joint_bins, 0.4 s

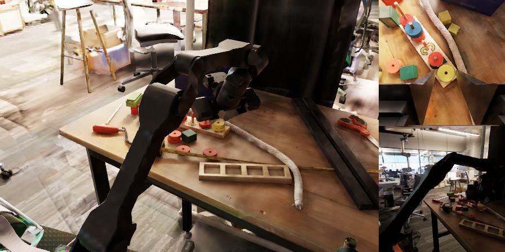R joints -10 133 124 -67 -25 -59, 509 -11 46, 29 38 -88, 79 -61 -1, 42. Camera -299 -334 519, 77 40 -50, 46 -89 0

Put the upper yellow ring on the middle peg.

128 127 122 133 128 128 126
